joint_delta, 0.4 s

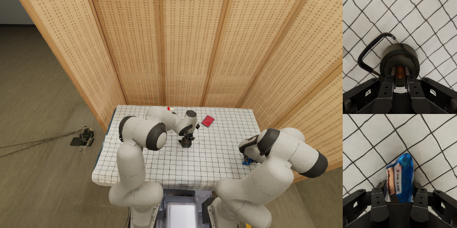R joints -38 18 2 -148 -3 166 -43, 353 -505 23, 0 -1 -100, -57 -82 1, 42. L joints 4 23 -32 -129 21 146 -49, 466 -16 83, -1 0 -100, -64 -77 1, 14. Camera -127 75 1153, 62 4 -79, 7 -100 0

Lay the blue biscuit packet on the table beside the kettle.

R499481502495502486500500 L492511510502512510490490
